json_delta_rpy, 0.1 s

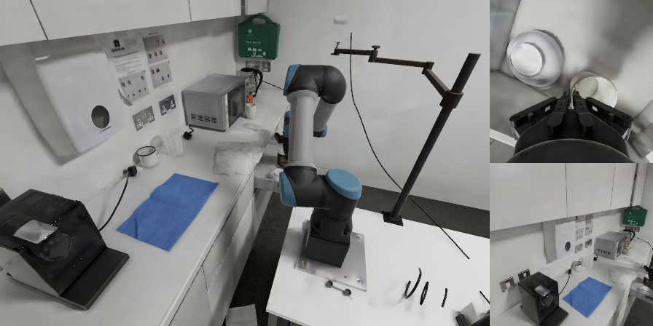R 273 -597 -113, -1 0 -100, 50 -87 0, 6. Camera 112 657 707, 27 -77 -58, -94 -33 0

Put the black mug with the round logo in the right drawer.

{"arm": {"grip": 0.25}}
